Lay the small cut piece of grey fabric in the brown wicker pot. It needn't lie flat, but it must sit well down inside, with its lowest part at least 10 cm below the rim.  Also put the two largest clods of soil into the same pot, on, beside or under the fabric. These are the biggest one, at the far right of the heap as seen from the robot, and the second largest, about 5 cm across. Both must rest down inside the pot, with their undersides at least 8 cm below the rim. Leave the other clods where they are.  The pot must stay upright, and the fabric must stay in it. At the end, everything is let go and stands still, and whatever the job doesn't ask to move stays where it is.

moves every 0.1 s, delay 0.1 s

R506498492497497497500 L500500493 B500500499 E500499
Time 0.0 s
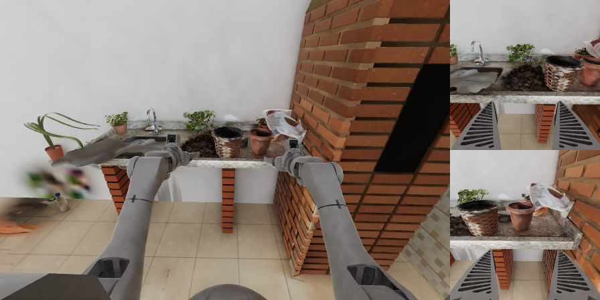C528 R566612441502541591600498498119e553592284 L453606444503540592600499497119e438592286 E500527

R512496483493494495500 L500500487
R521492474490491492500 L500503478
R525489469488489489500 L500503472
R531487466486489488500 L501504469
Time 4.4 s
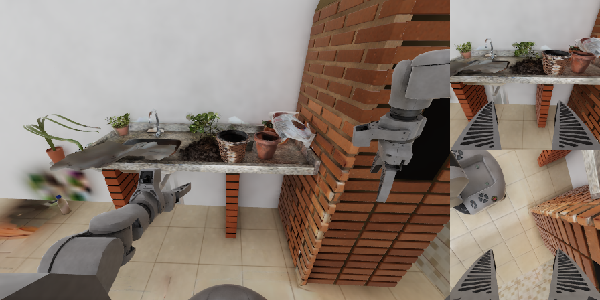C528 R624593367518598510543483589119e629511281 L453606384503540592600499497119e438600230 E500527

B521508503
B521508503
B521508503
B521508503
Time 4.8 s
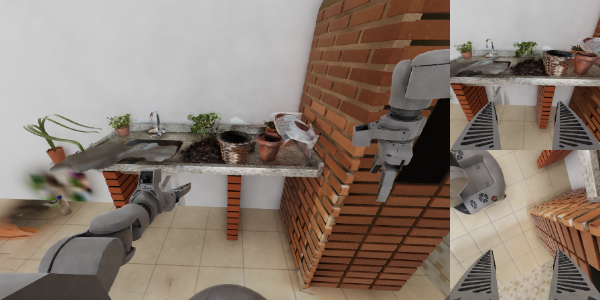C528 R624593367518598510543483589119e629511281 L453606384503540592600499497119e438600230 E500527

B521508503
B521508503
B521508503
B521509503
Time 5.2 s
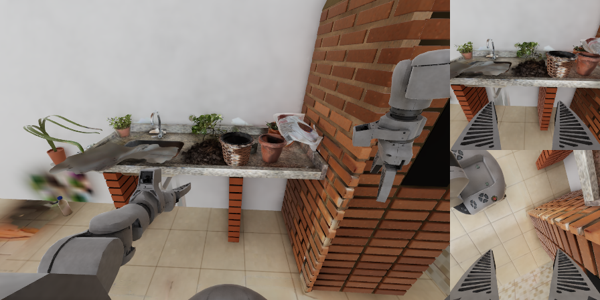C528 R624593367518598510543483589119e629511281 L453606384503540592600499497119e438600230 E500527

B521509503
B521509503
B521508503
B521508503
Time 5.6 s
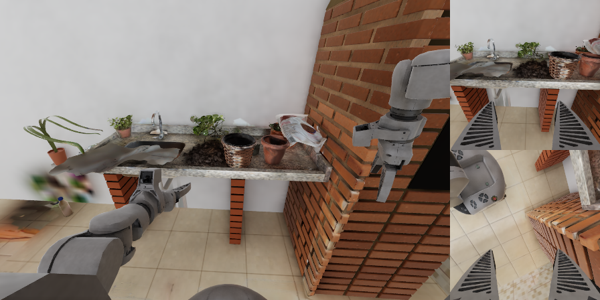C528 R624593367518598510543483589119e629511281 L453606384503540592600499497119e438600230 E500527

B520508502
B520508503
B520508503
B521508503
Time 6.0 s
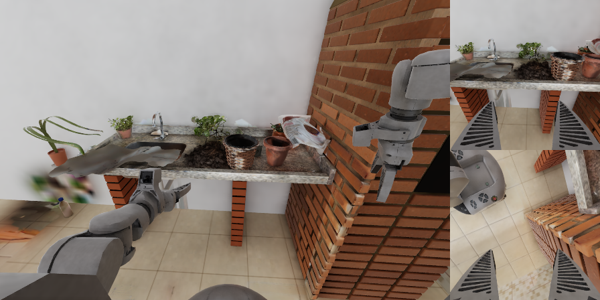C528 R624593367518598510543483589119e629511281 L453606384503540592600499497119e438600230 E500527

B521508503
B521508503
B521509503
B521509503
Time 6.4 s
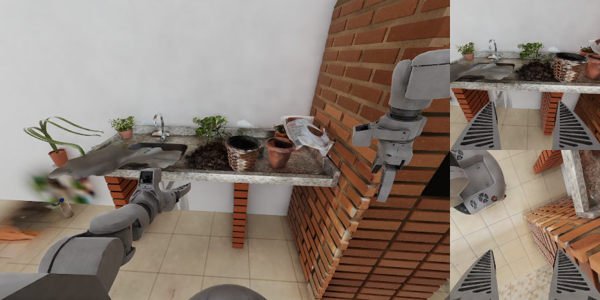C528 R624593367518598510543483589119e629511281 L453606384503540592600499497119e438600230 E500527

B521509503
B521508503
B521508503
B521508503
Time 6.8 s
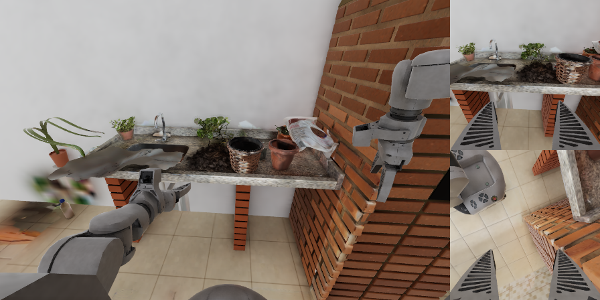C528 R624593367518598510543483589119e629511281 L453606384503540592600499497119e438600230 E500527

B521508503
B521508503
B521508503
B520508503
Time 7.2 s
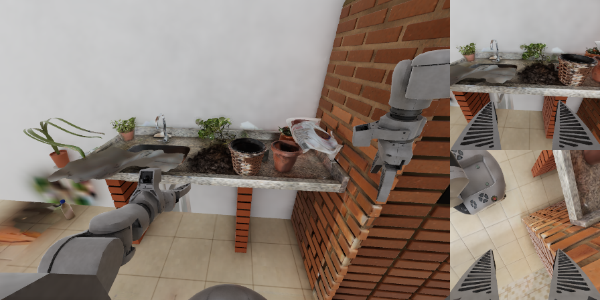C528 R624593367518598510543483589119e629511281 L453606384503540592600499497119e438600230 E500527

B520508502
B520508503
B521508503
B521509503
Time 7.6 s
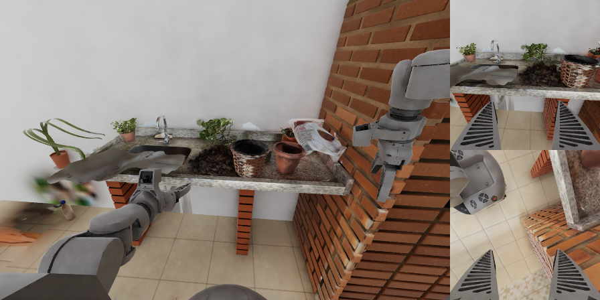C528 R624593367518598510543483589119e629511281 L453606384503540592600499497119e438600230 E500527

B521509503
B521509503
B521508503
B521508503
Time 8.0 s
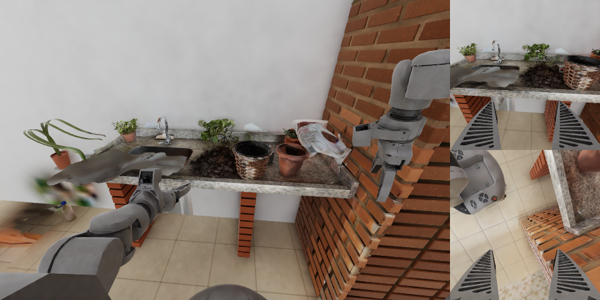C528 R624593367518598510543483589119e629511281 L453606384503540592600499497119e438600230 E500527

B521508503
B521508503
B521508503
B521508503
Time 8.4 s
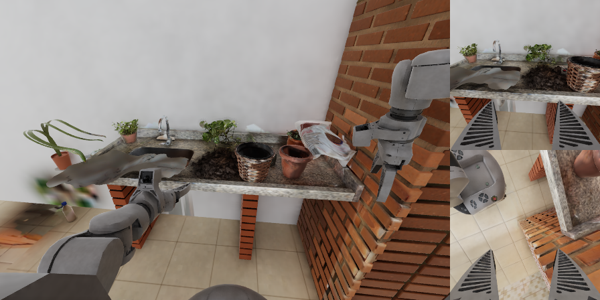C528 R624593367518598510543483589119e629511281 L453606384503540592600499497119e438600230 E500527

B521508503
B521508503
B521508503
B521508503
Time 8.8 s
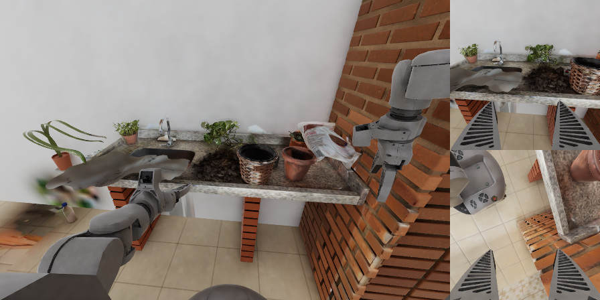C528 R624593367518598510543483589119e629511281 L453606384503540592600499497119e438600230 E500527

B520508503
B520508503
B520508502
B521509502
